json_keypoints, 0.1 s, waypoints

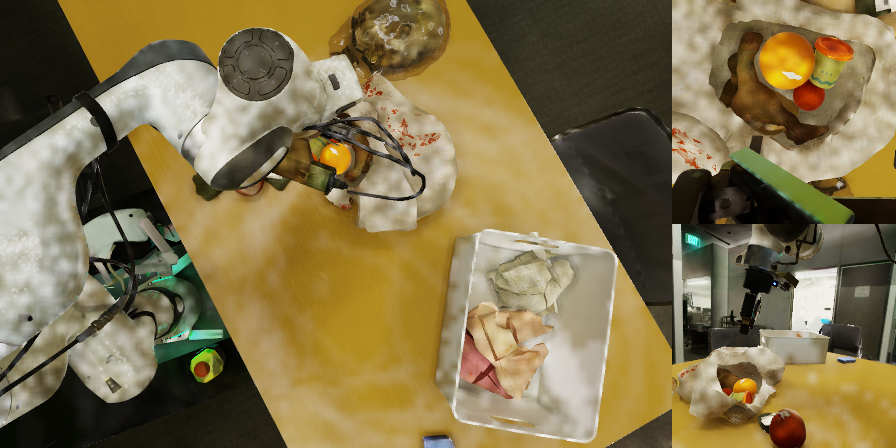R 497 214 227, 18 11 -98, -73 68 -5, 87. Camera 444 -5 886, 3 6 -100, 94 -35 1
{"arm": {"points": [475.6, 200.6, 344.2, 535.8, 177.3, 229.7, 457.8, 250.7, 224.0]}}

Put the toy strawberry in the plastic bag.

{"arm": {"points": [475.8, 199.7, 343.5, 537.1, 175.2, 229.8, 459.8, 249.6, 222.9]}}
